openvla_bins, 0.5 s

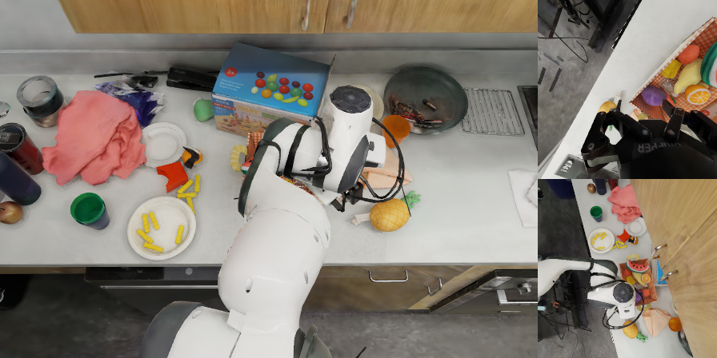R 153 20 1020, 5 45 89, -60 -70 39, 88. Camera 1073, 0 -46 -89

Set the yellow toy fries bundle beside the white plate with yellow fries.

95 113 147 124 117 124 255
